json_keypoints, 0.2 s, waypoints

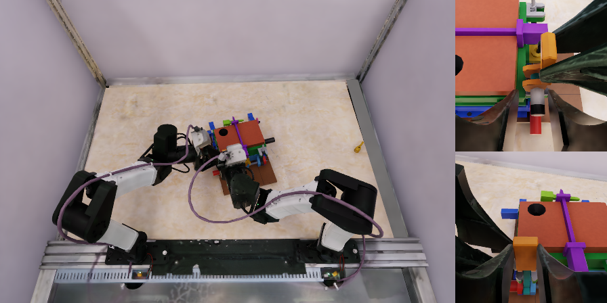R 278 10 167, 97 25 -1, 25 -97 1, 23. L 287 37 129, 23 -94 -25, -97 -25 4, 33. Camera -159 -17 945, 49 3 -87, 0 -100 -3
{"right": {"points": [162.3, -20.3, 169.0, 273.0, 30.8, 167.0, 283.9, -10.9, 167.5]}, "left": {"points": [258.7, 150.2, 158.6, 261.2, 30.8, 129.8, 312.0, 43.9, 127.7]}}

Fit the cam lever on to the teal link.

{"right": {"points": [163.6, -21.4, 169.5, 276.8, 19.3, 167.2, 282.0, -0.1, 167.4]}, "left": {"points": [251.0, 200.3, 199.9, 251.2, 81.1, 170.4, 302.3, 93.6, 167.1]}}
